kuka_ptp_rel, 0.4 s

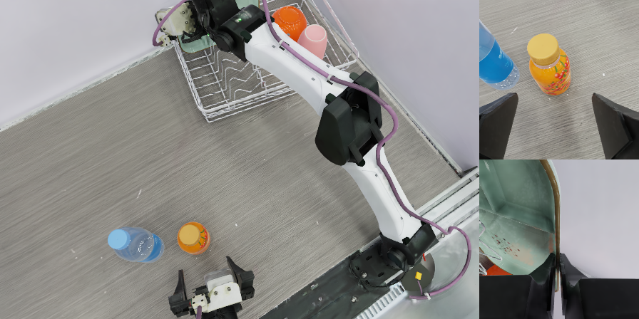R joints 11 145 139 -26 20 -81, 677 -261 174, 84 -17 -51, 51 -6 86, 4. L joints -81 75 27 11 -62 -27, 184 55 108, 93 -23 -28, -27 -96 -10, 86. Camera 142 8 758, 28 -18 -94, -53 -85 0

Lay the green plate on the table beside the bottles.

R: PTP_REL {A1 0.32, A2 -6.15, A3 -6.43, A4 5.94, A5 1.28, A6 -1.97}
R: GRIP(0.0)
L: GRIP(87.0)
